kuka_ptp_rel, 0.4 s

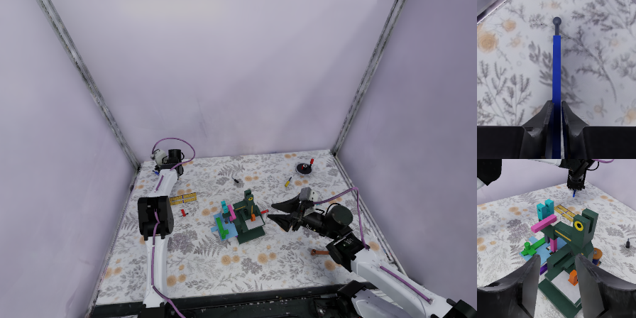R joints 22 54 28 32 -38 4, 252 -82 261, 48 87 8, 88 -48 0, 39. L joints -1 151 132 -31 -40 -33, 624 393 44, 52 64 -57, 76 -65 -5, 8. Camera -95 53 879, 70 -5 -72, -9 -100 -2

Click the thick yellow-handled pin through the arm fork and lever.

R: GRIP(39.2)
L: PTP_REL {A1 -5.16, A2 -13.18, A3 -8.18, A4 -1.08, A5 18.79, A6 11.57}
L: GRIP(0.0)
